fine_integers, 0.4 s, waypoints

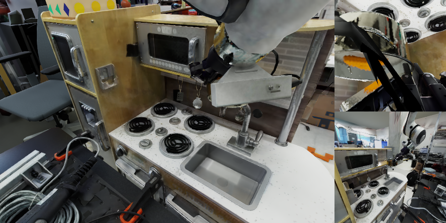R 598 -86 311, 46 56 -69, -78 63 -1, 7. Camera 197 -310 509, 62 57 -54, 66 -75 -5
59848,-8604,31102,-10220,21372,4331,692

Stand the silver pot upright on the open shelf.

59410,-7695,32933,-10102,21018,4660,0
